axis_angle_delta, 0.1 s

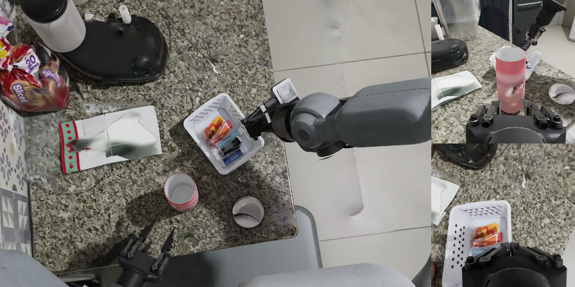R 436 -69 44, 26 37 -89, 49 -84 -21, 4. L 226 124 96, 72 -48 -50, -56 -83 -1, 39. Camera 127 31 1350, 20 -3 -98, -13 -99 0

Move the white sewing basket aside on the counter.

right position: -0.1 0.0 0.8; rotation: -0.49 0.87 -0.04 0.3; gripper: 0.0
left position: 0.0 0.0 0.0; gripper: 4.0
